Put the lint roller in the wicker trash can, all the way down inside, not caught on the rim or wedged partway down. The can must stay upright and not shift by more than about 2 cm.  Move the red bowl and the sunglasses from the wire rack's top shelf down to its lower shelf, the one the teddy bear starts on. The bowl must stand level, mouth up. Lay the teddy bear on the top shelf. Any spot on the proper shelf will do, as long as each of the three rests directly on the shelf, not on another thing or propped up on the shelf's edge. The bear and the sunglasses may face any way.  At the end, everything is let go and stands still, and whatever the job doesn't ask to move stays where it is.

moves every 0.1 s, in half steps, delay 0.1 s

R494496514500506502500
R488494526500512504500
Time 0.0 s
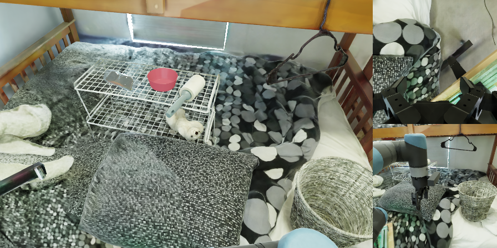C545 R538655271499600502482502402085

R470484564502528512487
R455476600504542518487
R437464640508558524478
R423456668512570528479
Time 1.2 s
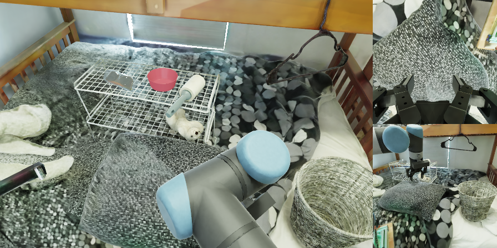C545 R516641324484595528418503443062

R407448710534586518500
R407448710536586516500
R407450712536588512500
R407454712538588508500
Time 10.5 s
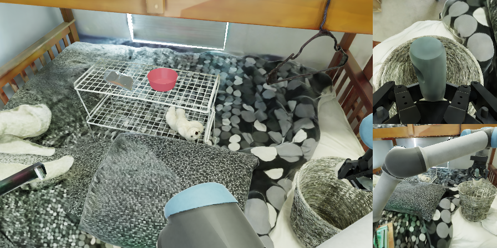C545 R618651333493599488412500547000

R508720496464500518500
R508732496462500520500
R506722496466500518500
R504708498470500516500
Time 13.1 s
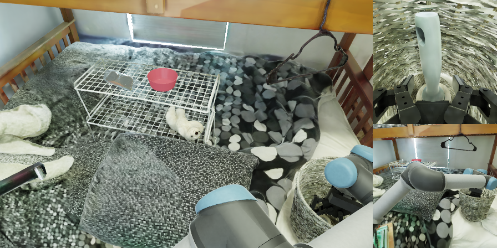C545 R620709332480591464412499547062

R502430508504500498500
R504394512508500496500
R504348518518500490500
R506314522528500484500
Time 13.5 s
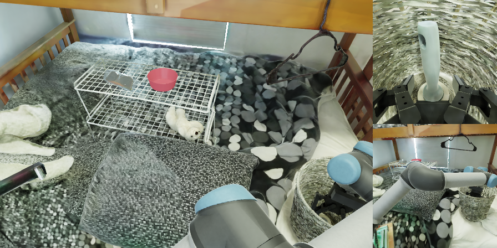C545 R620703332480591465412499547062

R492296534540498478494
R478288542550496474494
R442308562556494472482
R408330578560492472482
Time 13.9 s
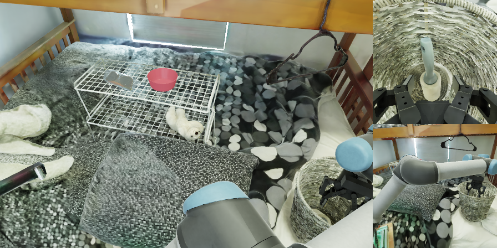C545 R619681337487597478412499547059

R374362593560488474484
R351386605560486474485
R335408613558484478495
R325422619556484480500
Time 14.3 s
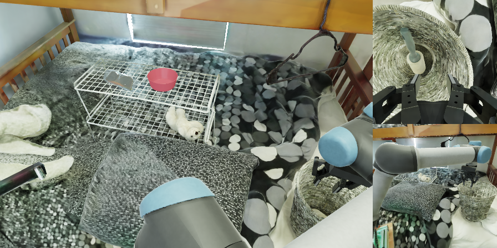C545 R607664347498600502410498543042

R317434621554484482500
R315440623552484484500
R313446623552484486500
R313448623550484488500
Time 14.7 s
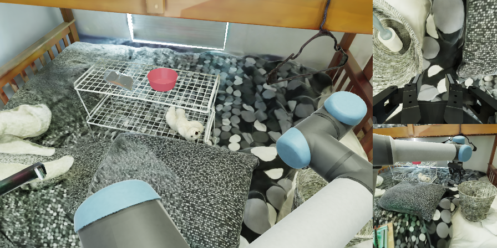C545 R586656362505597524407496536040

R313450625548484490500
R313450625548482492500
R313450627544482494500
R315450629544482496500
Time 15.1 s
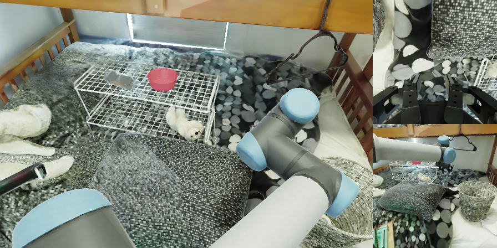C545 R564650378507590544404493529040

R319448633540482498500
R321446635538480500500
R323444637536480502500
R325444639534480504500
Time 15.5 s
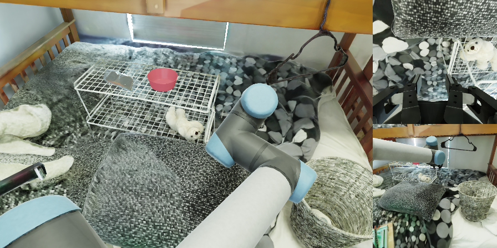C545 R542644394504581559403490520040

R327446641530480506500
R329446643528478508500
R331444645528478508500
R333444647526478508500
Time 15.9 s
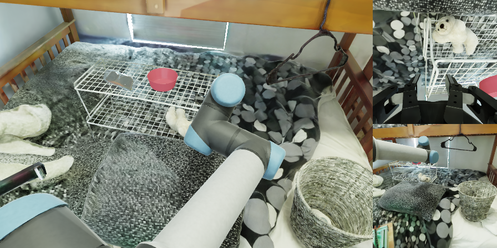C545 R521638411497572569401486510040

R343446639524480508500
R351448631522482508500
R381458605518484508500
R406468582514488506500
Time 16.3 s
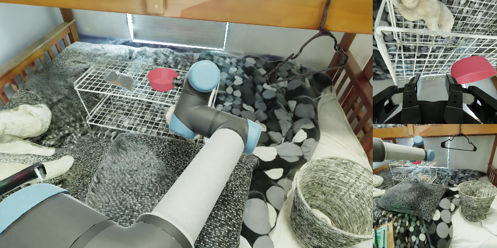C545 R502632428488565575402482500040

R438478554510492504500
R464488532506496502500
R482494518
R492496508
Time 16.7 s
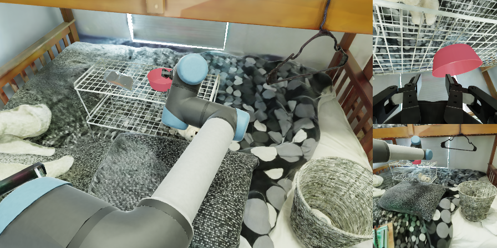C545 R493629435484561577402480495040

R496498504
hold
hold
hold
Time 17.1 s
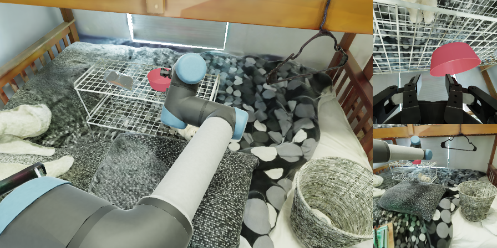C545 R493628436484561578402480495040

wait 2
R498508508500506500500
R494518516500512500500
R488538538500520500500
R482554558500528500500
R484562572500524500500
R486566578500518500500
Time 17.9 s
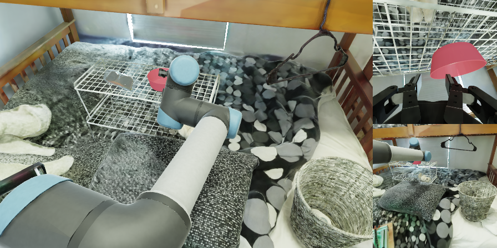C545 R491632440490561579402480502040

R490558570500510500500
R492548560
R496532540500502500460
R496520526500502500460
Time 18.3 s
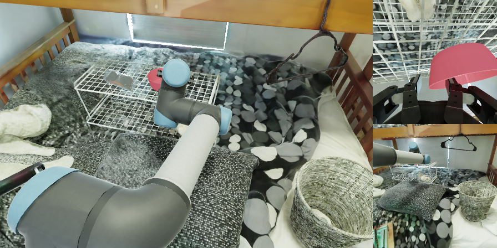C545 R490639448494561579402480508040

R498512514500500500460
R500506506
R500504502500500500475
R500504500500500500488
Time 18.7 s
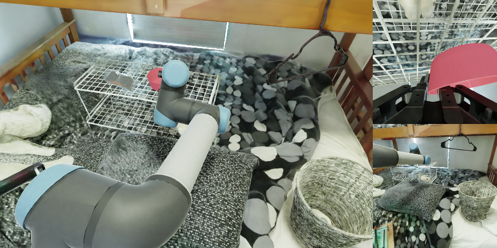C545 R490641451495561579402480508011

R498496494500500502491
R496486490500498502491
R490472472500496502491
R484460454500494502491
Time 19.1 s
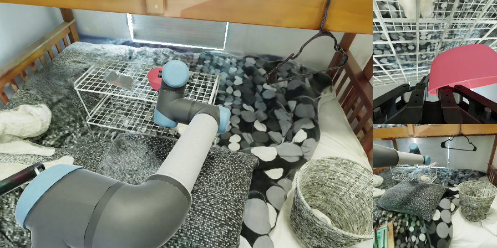C545 R490641451494560579402480508009

R484458450500494502491
R486460450500494502491
R490468462
R496478474
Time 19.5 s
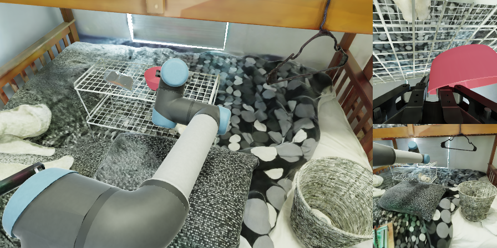C545 R487637446492560579402479506009

R498484482
R500488488
R502490492
R502490492
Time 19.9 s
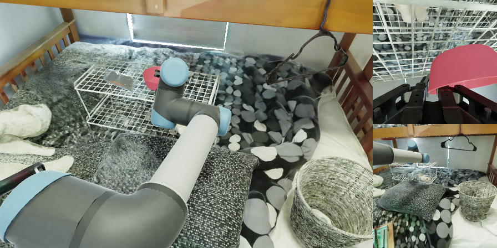C545 R487635444491561579402479505009

R502492494
R502494496
R502496498
hold
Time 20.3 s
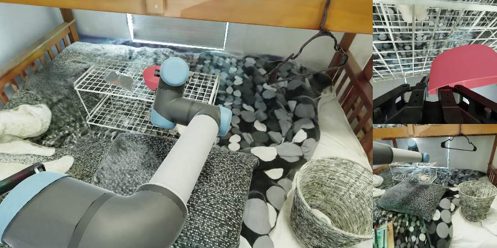C545 R487634443491560579402479505009

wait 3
R494496490500498500491
R490488478500496500491
R474478440502490502491
R460468404502486504491
